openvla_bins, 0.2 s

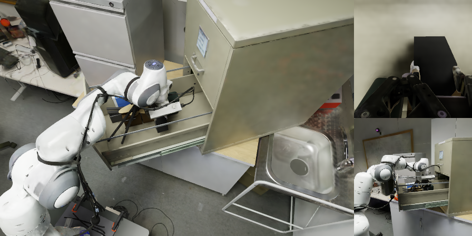R -82 12 1031, 0 56 83, -95 26 -18, 50. Camera 1115, 2 -56 -83

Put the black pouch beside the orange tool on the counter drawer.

130 121 101 137 134 124 30
